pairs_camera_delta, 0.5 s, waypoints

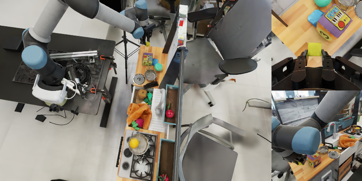R 87 -392 1188, 18 61 78, -78 56 -26, 28. Camera 1190, 0 -36 -93

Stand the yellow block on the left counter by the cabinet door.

position x=-5 y=+1 z=+33 rotation rx=-0.1 ry=-0.1 rz=-0.2 grip=-27
